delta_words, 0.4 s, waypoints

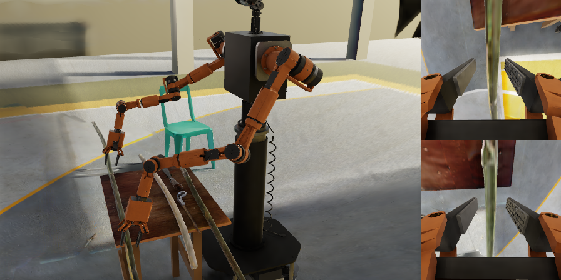R -559 857 1964, -24 97 -9, -92 -26 -30, 51. L -308 868 1227, -29 95 -8, 91 30 29, 51. Base. Camera 911, 0 34 94, 100 0 0

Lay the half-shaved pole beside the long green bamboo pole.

R right 54 up 10 near 6 tipright 1 open 2 L right 39 up 24 away 4 tipright 1 open 2 B500500500
